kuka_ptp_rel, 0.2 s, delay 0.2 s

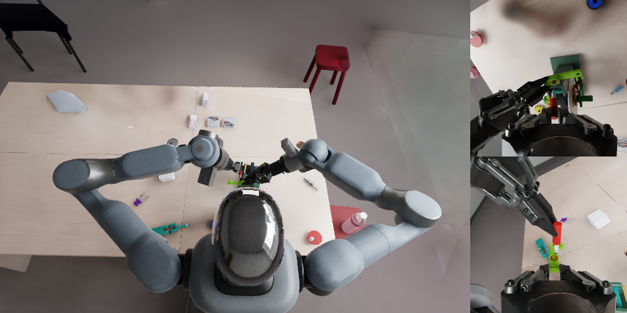R joints 24 28 -60 110 78 -36 -46, 358 -12 272, -16 82 -54, 91 -9 -41, 16. L joints -48 -42 56 -124 5 -29 69, 382 9 327, 28 -37 -88, 40 88 -25, 11. Camera -116 27 1247, 52 0 -85, 2 -100 1

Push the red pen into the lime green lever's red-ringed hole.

R: GRIP(0.0)
L: PTP_REL {A1 1.64, A2 1.76, A3 -0.14, A4 -0.73, A5 2.03, A6 -2.56, A7 -2.46}
L: GRIP(0.0)
